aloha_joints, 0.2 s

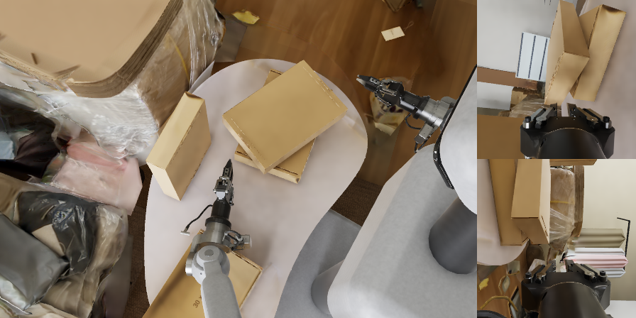R joints -104 65 49 65 -74 25 58, 235 -513 148, 100 0 -5, 5 1 100, 17. L joints 41 -68 36 -61 61 -24 -25, 426 -116 95, 37 -91 -19, -24 11 -97, 18. Camera 187 226 1352, 17 -28 -95, -85 -52 0
[0.718, -1.179, 0.626, -1.071, 1.072, -0.424, -0.436, 0.21, -1.809, 1.135, 0.847, 1.126, -1.283, 0.437, 1.007, 0.20]

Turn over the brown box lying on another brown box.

[0.726, -1.194, 0.632, -1.071, 1.075, -0.415, -0.436, 0.20, -1.616, 1.163, 0.739, 0.869, -1.357, 0.395, 1.166, 0.21]
